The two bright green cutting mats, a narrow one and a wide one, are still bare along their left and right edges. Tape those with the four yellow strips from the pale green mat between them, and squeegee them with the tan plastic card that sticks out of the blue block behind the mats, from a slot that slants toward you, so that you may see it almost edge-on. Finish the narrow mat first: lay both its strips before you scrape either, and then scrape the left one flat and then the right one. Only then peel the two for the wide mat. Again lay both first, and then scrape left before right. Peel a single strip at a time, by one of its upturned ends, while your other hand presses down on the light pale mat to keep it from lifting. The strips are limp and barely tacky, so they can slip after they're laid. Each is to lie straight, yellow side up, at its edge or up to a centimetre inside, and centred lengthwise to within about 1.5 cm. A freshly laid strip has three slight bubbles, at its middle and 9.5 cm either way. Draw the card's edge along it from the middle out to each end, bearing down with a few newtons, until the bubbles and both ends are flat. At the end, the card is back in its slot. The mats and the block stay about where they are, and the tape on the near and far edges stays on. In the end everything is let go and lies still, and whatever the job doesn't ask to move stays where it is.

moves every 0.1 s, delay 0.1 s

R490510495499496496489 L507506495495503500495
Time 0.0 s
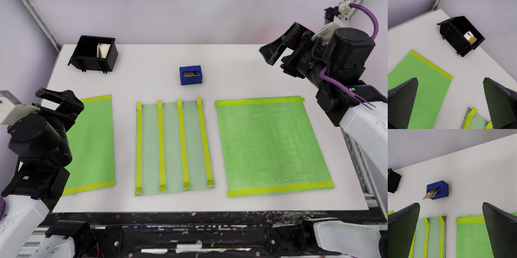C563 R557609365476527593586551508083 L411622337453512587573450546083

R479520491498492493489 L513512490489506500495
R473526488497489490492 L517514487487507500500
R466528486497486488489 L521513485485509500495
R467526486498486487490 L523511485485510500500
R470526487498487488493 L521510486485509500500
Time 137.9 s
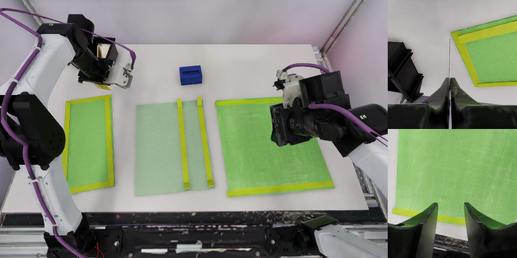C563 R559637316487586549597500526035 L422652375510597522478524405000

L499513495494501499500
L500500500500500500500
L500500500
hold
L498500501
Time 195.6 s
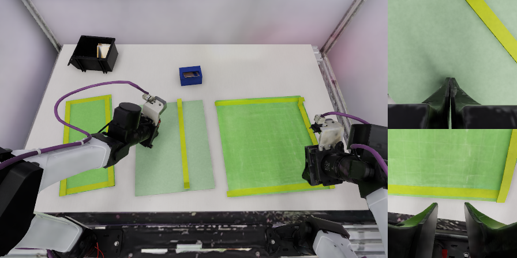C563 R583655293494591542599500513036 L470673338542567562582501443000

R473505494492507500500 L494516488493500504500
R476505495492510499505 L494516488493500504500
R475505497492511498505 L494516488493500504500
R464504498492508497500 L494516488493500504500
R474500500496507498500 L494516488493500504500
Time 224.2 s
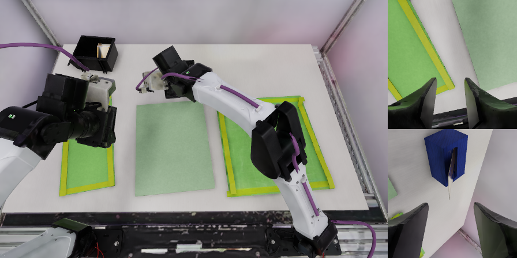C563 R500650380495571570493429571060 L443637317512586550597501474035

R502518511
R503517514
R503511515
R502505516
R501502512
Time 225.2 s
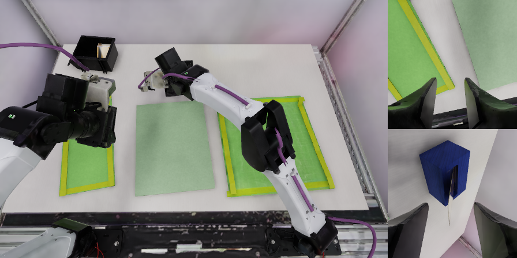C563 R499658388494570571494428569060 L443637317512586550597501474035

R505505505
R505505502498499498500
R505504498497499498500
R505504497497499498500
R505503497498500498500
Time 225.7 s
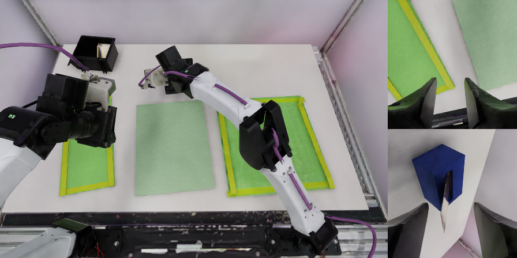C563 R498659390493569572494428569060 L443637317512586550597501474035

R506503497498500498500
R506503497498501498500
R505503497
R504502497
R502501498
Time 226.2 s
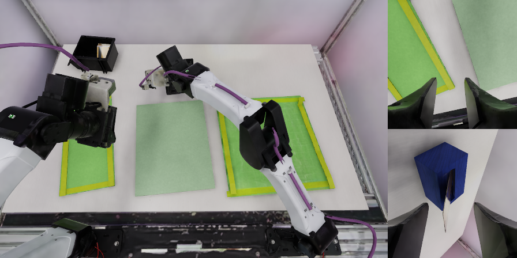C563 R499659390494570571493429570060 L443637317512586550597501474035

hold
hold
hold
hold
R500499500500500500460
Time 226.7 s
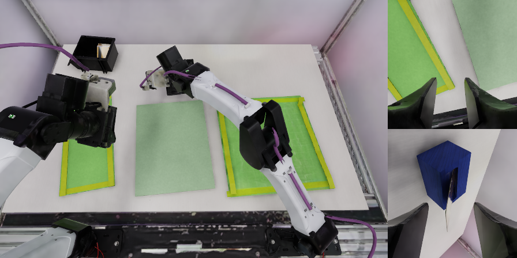C563 R500660390495571570492430571060 L443637317512586550597501474035

R500499500500500500460
R500499500500500500460
R500499500501500500477
R500499500501500500482
hold
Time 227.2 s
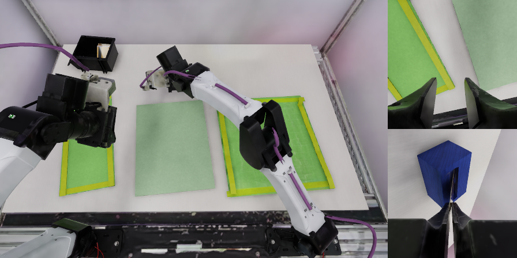C563 R500659390495571570493429570002 L443637317512586550597501474035

hold
R501501498
hold
R501496498
R502492497
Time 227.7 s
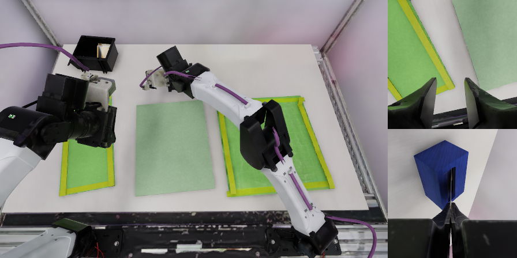C563 R500659390495570571493429570000 L443637317512586550597501474035

R502487495
R502482494
R503476490
R504470487
R504462482
R505457479
R510460470496498500500
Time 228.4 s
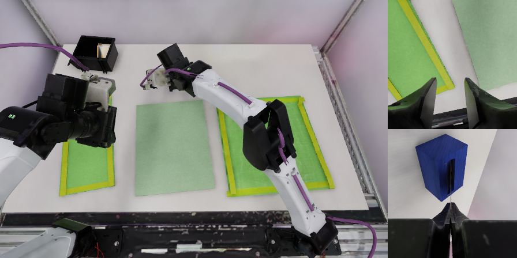C563 R501656387495572569491431572000 L443637317512586550597501474035

R512464463493495500500
R509472468493495501500
R508480466491493501500
R509488465489491501500
R511495463487490499500
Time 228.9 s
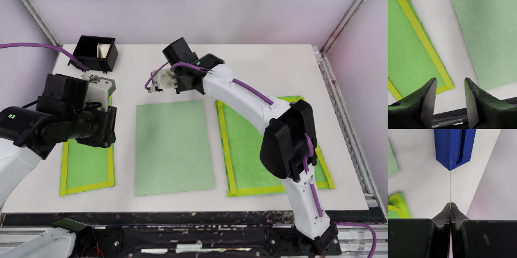C563 R507648376495578562487438577001 L443637317512586550597501474035

R514493461486489499500
R514490462486488500500
R514490463487489500500
R517491462486489500500
R518493461486488499500
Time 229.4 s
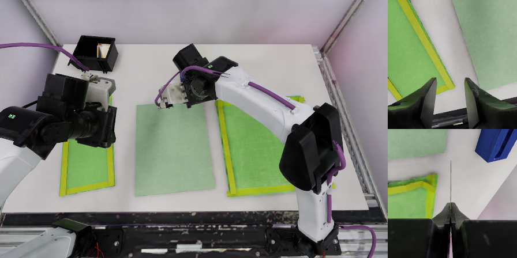C563 R514649361492589546477454586001 L443637317512586550597501474035

R517495463486489499500
R517495461485488499500
R517495460484488499500
R517496461485488499500
R518498458484488498500
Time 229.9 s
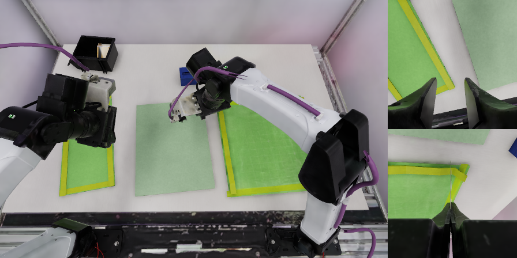C563 R521649349492595531467468589001 L443637317512586550597501474035

R517500458484488499500
R516501460484489499500
R511506465488492500500
R505509473493494501500
R501510478496496501500
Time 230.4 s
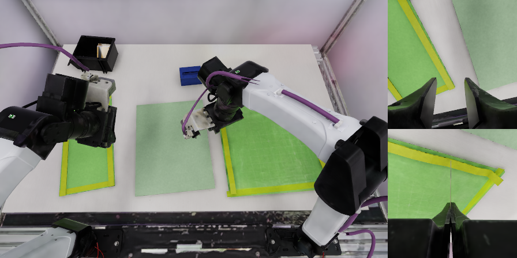C563 R528651334493599512457487589001 L443637317512586550597501474035

R497508485499497503500
R492503491501497504500
R490501493502497504500
R489500494502497504500
R489501494501497504500
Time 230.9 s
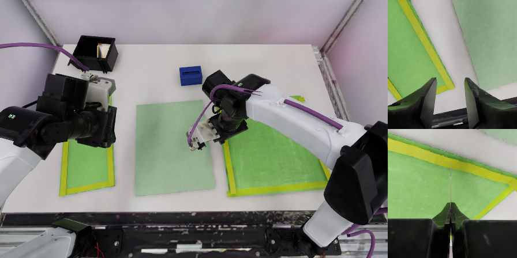C563 R531656328495600509456490589001 L443637317512586550597501474035

R491501494501498504500
R491500494501498504500
R491498495501499504500
R490496497501499504500
R490495499500499504500
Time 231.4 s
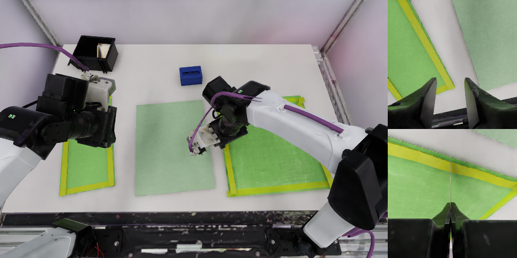C563 R531659326494599509455489589001 L443637317512586550597501474035

R490495498500499503500
R491495498500499503500
R491495498500499503500
R492495498
R494495500
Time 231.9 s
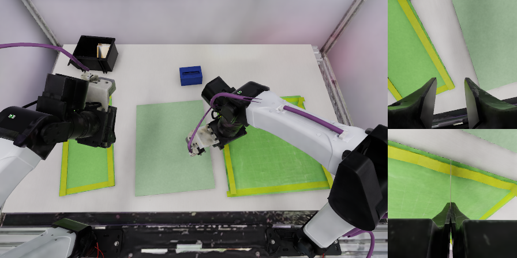C563 R530659326493599509455489588001 L443637317512586550597501474035

R496495501
R497495502
R498496502
R498496502
R499497502
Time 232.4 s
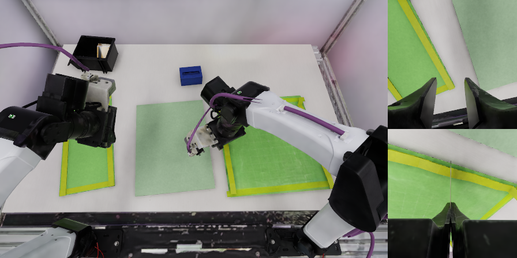C563 R529658325491599509455488588001 L443637317512586550597501474035

hold
hold
hold
R501501499
R501501499
R502501499
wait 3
R501504500
R501507500
R501510500
R501512500
R501516499
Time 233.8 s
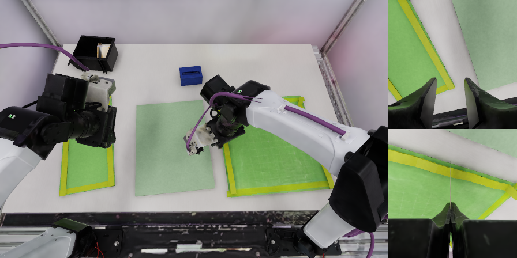C563 R529657326491599510455487588001 L443637317512586550597501474035

R502518499
R502519499
R501519499
R502520499
R502521499
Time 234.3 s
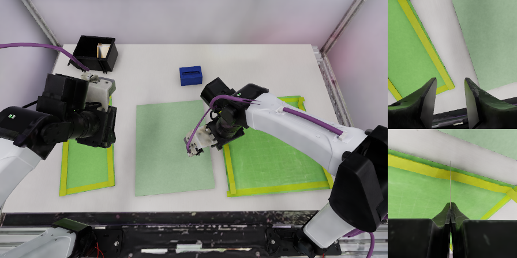C563 R528659326490599511455486588001 L443637317512586550597501474035

R500500500500500500500
R500500500
hold
hold
hold
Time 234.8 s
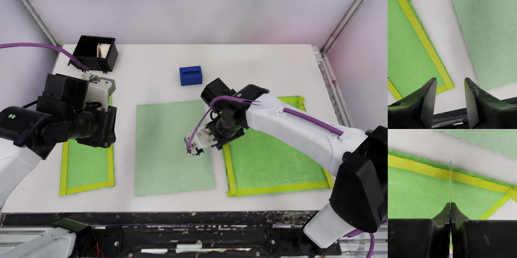C563 R529659326490599511455485588001 L443637317512586550597501474035

R500502501
R500504502498500499500
R501506491
R502507479
R504511468
R506510459
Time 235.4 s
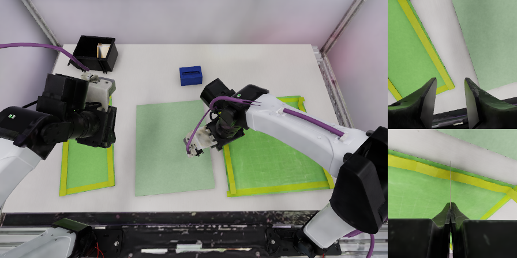C563 R528659326490599511455486588001 L443637317512586550597501474035

R507510457
R507510460
R507511461
R508511462
R508512461498502499500
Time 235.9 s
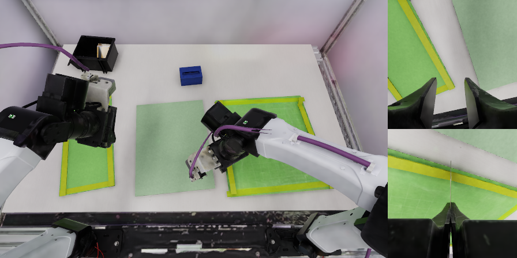C563 R529659311490599511453486587001 L443637317512586550597501474035

R509513460498502498500
R509513459498503497500
R509513458499503495500
R511515460498504495500
R513515464498504494500
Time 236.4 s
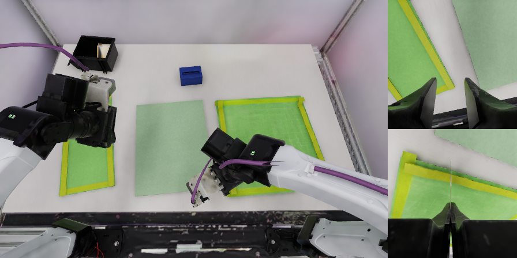C563 R529659297488599512452483586001 L443637317512586550597501474035

R515515467497505495500
R515515468496505495500
R516515468496504495500
R516516467495504494500
R517516467495504494500
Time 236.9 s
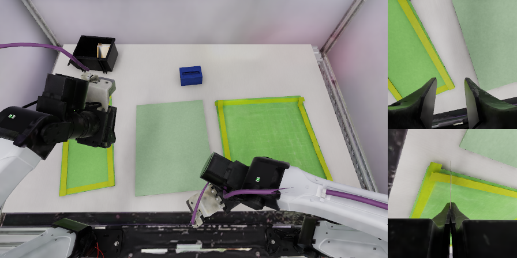C563 R529659286488598515453481586000 L443637317512586550597501474035

R517516466495504494500
R518504473495503494500
R517492479494503493500
R517481487494503493500
R510470493496503495500
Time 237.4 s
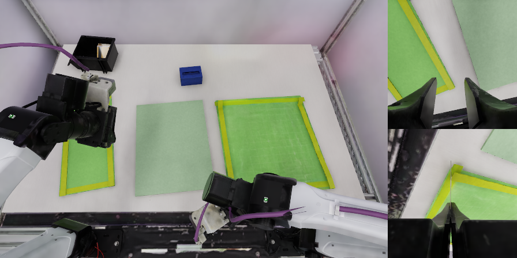C563 R531658279489598514453482586000 L443637317512586550597501474035

R506476497498502497500
R507489497499502497500
R509502497499501496500
R507506498499501496500
R500500500500500500500
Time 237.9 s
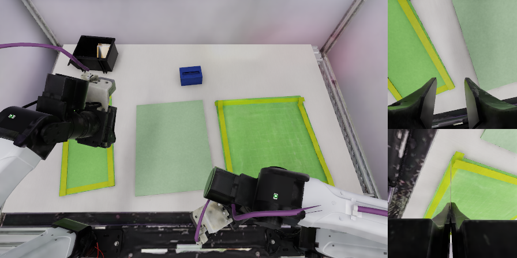C563 R532650277491599512454486588001 L443637317512586550597501474035

hold
hold
hold
hold
hold
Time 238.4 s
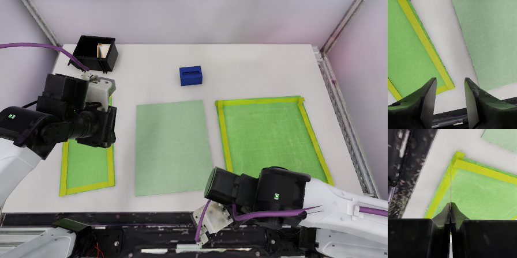C563 R532650277491599512454485588001 L443637317512586550597501474035

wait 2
R499500515501500499500
R497499530502500499500
R496498543503500499500
R495500550504500498500
R493502551505497498500
R492503549506496499500
R493508551506496499500
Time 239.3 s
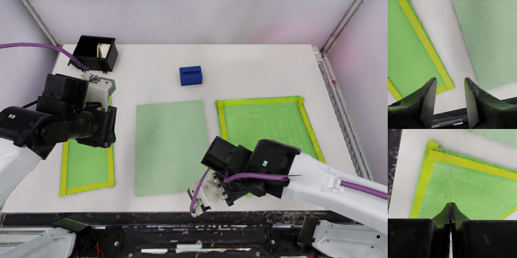C563 R531649291493599513458485589001 L443637317512586550597501474035

R494511551507496499500
R493513550506497499500
R494511538506497499500
R494509534506497500500
R495508530505497500500
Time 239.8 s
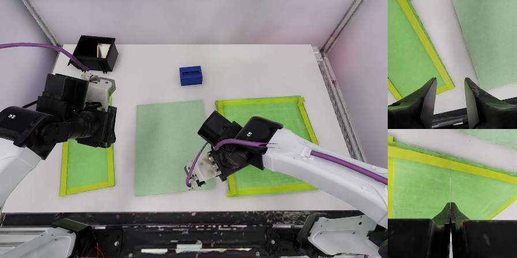C563 R530653305494599516457483589001 L443637317512586550597501474035

R497508529505498499500
R498509528504499499500
R498508523504499499500
R498506521504499499500
R499505519504499499500
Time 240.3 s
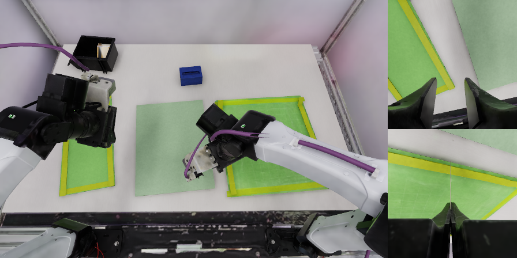C563 R528656312494598519456480588001 L443637317512586550597501474035

R500505519503499499500
R501505519503499499500
R501505518503499499500
R500504514503499499500
R500503511
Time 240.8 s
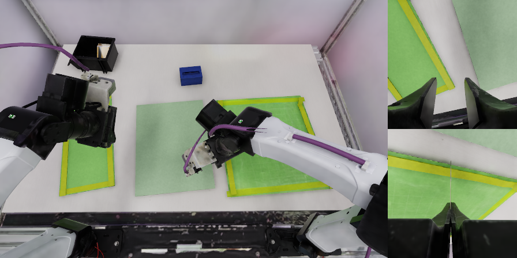C563 R528657316493598520456479587001 L443638317512586550597501474035

R501502510
R501502509
R502502509
R502502508
R502501506
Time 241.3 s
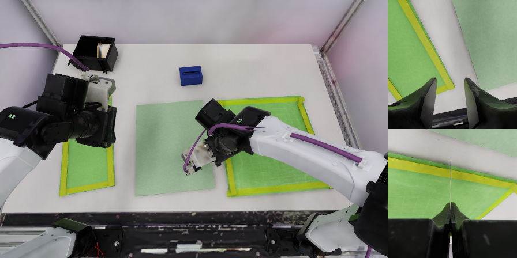C563 R528658317494598521455478587001 L443638317512586550597501474035

R501500503
hold
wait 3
R500502499
R500506500
R500509500
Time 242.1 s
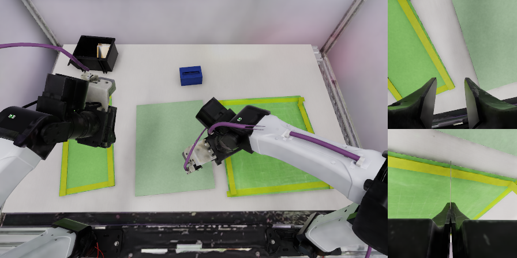C563 R528658319494597523455477586001 L443638317512586550597501474035

R500512500
R501512510
R502512520
R502511529
R499507534
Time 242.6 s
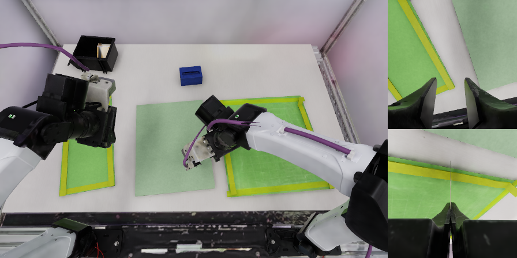C563 R528660323494597523456476586001 L443638317512586550597501474035

R499509533
R498509531497498500500
R498509530497498500500
R499510529496498500500
R499508526496498499500
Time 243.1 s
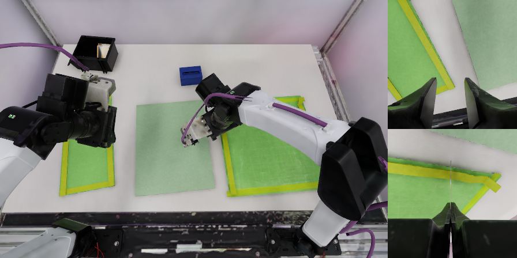C563 R527660340494596526457474586001 L443638317512586550597501474035

R500508525495498499500
R500509524495498499500
R500508524495498499500
R501509518494498499500
R501509512494498499500
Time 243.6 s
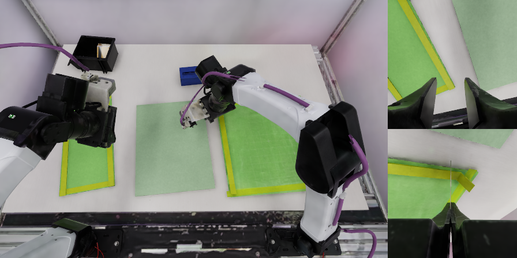C563 R526660354494596528457473586001 L443638317512586550597501474035

R501510506494498499500
R501510505494498500500
R500510506495499500500
R500511508495499500500
R500512509495499500500
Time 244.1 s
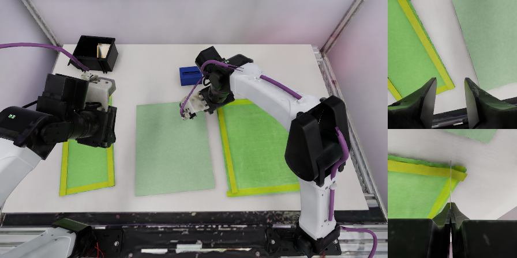C563 R526660360495596526456474586000 L443638317512586550597501474035

R500513508495499500500
R500513506494499500500
R501514504494499500500
R501501500493499500500
R502488495493499500500
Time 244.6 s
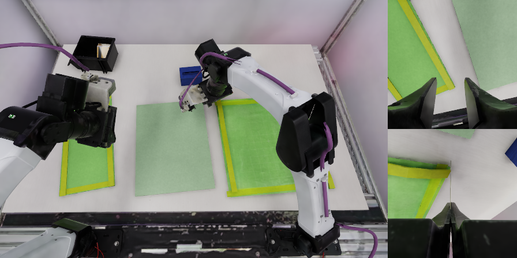C563 R526660367495596527456473586001 L443638317512586550597501474035

R501473491494499500500
R500466489495499500500
R501479487494499500500
R502496486493499499500
R502511485492499498500
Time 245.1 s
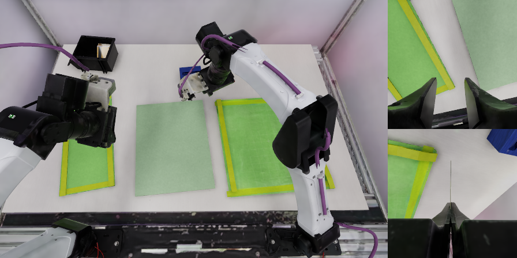C563 R525649370493596529456471585001 L443638317512586550597501474035

R502514487492499498500
R500500500500500500500
R500500500
hold
hold
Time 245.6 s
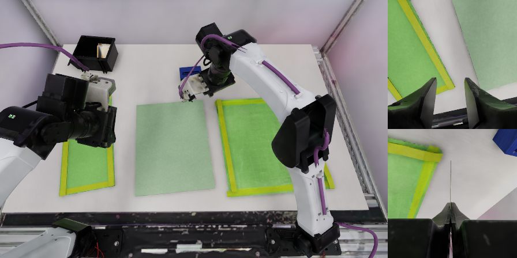C563 R526650369494596527456474586001 L443638317512586550597501474035

R500499498
R500500497
R500500497
R500500496
R501499497
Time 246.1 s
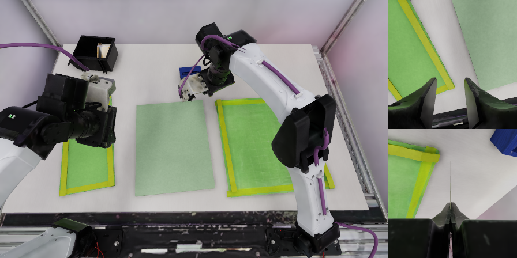C563 R526650369494596527456473586001 L443638317512586550597501474035

R500497497
R500495499
R500494500
R500494500
R500494500
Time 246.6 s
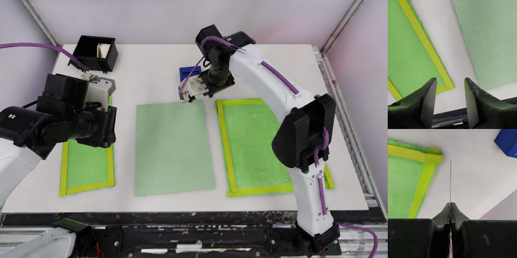C563 R526651369495596526456474586001 L443638317512586550597501474035

R500496500
hold
hold
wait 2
R514501493498504499500
R527500487497509499500
